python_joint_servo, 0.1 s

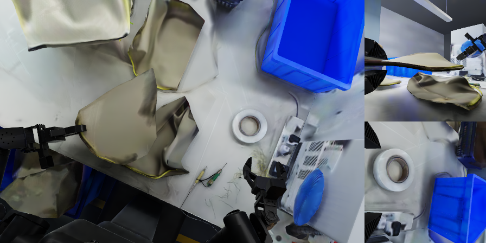R joints -3 -8 -15 -134 35 71 63, 479 -342 161, 80 18 -57, 24 -97 3, 94. L joints 25 45 24 -83 -88 -69 55, 303 333 107, 59 -81 5, 3 -4 -100, 17. Camera 392 -50 1114, 9 4 -99, 41 -91 0
right.servo_j([-0.047, -0.132, -0.267, -2.347, 0.615, 1.240, 1.101])
right.gripper.move(0.094)
left.servo_j([0.434, 0.784, 0.427, -1.449, -1.534, -1.201, 0.954])
left.gripper.move(0.017)

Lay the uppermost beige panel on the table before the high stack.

left.servo_j([0.448, 0.922, 0.417, -1.320, -1.599, -1.175, 1.103])
left.gripper.move(0.000)
